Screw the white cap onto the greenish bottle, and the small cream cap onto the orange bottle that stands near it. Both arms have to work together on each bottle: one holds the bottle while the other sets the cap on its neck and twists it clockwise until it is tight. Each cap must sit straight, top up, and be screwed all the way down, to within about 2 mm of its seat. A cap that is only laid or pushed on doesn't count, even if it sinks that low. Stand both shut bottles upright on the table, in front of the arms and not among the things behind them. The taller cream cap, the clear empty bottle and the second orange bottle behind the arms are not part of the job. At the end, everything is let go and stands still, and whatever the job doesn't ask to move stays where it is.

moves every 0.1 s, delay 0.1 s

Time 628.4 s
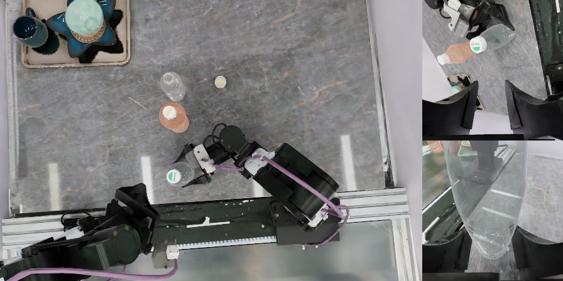C587 R474717236413507451452504587083 L461667229546584529471545416045

R500497501
R499493502502499503500
R499492502503499503500
R499492502503499503500
R499492502503499503500
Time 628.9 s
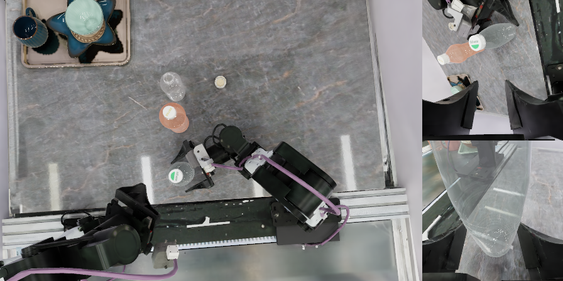C587 R474718236413508451452506587086 L461667229546584529471545416045

R499491502504499504500
R504487505504501503500
R509484508505502502500
R517477512506504501500
R521469516509505502500
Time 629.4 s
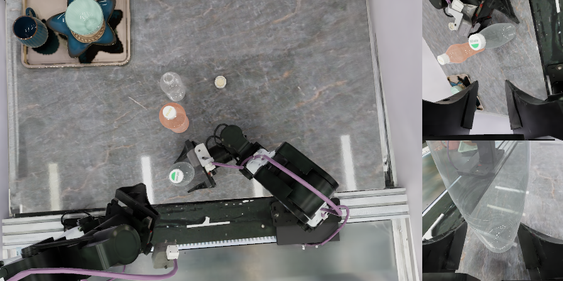C587 R477718237412510453454511588086 L461667229546584529471545416045

R529463515510508499500
R535463512510511496500
R534469507508511493500
R530477504506510493500
R520492501503506493500
